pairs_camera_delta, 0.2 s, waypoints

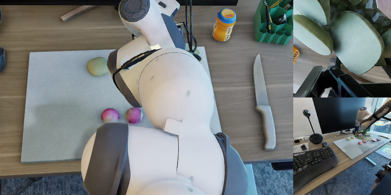R 48 -168 1086, 22 7 97, -97 15 21, 70. Camera 861, 6 -54 -84

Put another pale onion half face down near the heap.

position x=-11 y=-26 z=-29 rotation rx=-0.6 ry=+1.5 rz=-12.6 grip=-41
